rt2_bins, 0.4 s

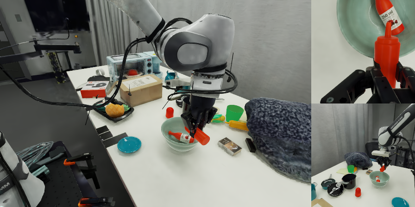R 543 -161 128, -4 -2 -100, 100 -9 -4, 26. Camera 212 -412 470, 47 72 -50, 84 -55 0

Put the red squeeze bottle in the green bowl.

0 124 149 124 127 128 130 254
